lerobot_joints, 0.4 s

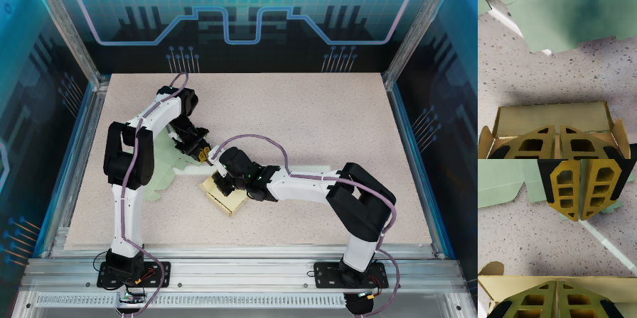R joints 55 103 59 0 5 4, 282 74 78, 47 55 -69, 76 -65 0, 0. L joints -16 127 103 -76 29 -61, 349 120 63, -29 -41 -86, 75 -66 6, 4. Camera -167 7 946, 50 0 -86, 0 -100 0
{"right_j1.pos": 54.7, "right_j2.pos": 103.1, "right_j3.pos": 59.2, "right_j4.pos": 0.3, "right_j5.pos": 4.7, "right_j6.pos": 3.5, "right_grip.pos": 0, "left_j1.pos": -15.9, "left_j2.pos": 127.2, "left_j3.pos": 103.3, "left_j4.pos": -76.5, "left_j5.pos": 28.8, "left_j6.pos": -61.3, "left_grip.pos": 4}

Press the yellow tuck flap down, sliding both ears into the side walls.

{"right_j1.pos": 54.2, "right_j2.pos": 107.1, "right_j3.pos": 61.2, "right_j4.pos": 1.0, "right_j5.pos": 3.9, "right_j6.pos": 3.1, "right_grip.pos": 0, "left_j1.pos": -16.0, "left_j2.pos": 129.9, "left_j3.pos": 104.9, "left_j4.pos": -79.2, "left_j5.pos": 27.9, "left_j6.pos": -60.9, "left_grip.pos": 0}
